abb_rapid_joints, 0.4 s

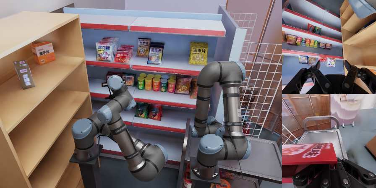R joints -78 -129 -151 -7 44 115, 302 -631 144, -5 -74 -67, -99 10 -4, 13. L joints -24 12 -131 -100 51 204, 276 241 603, 81 30 -50, -37 93 -5, 88. Camera -843 -132 1272, 83 14 -54, 17 -99 0
T_ROB_R: MoveAbsJ [-78.1,-128.7,-151.0,-6.6,44.4,115.0], vmax, fine, tool0;
T_ROB_R: g_MoveTo 13.3;
T_ROB_L: MoveAbsJ [-23.5,12.0,-131.4,-100.2,51.2,203.9], vmax, fine, tool0;
T_ROB_L: g_MoveTo 87.6;

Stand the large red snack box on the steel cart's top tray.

T_ROB_R: MoveAbsJ [-78.1,-130.4,-150.8,-5.1,44.4,115.1], vmax, fine, tool0;
T_ROB_R: g_MoveTo 0.2;
T_ROB_L: g_MoveTo 87.4;
